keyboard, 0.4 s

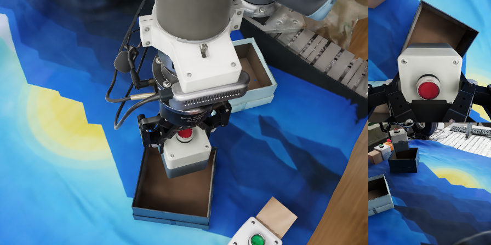R 17 572 286, -1 100 0, -95 -1 -30, 76. Camera 755, 3 87 49, 100 -3 0

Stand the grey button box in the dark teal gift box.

> f4 s1 x40
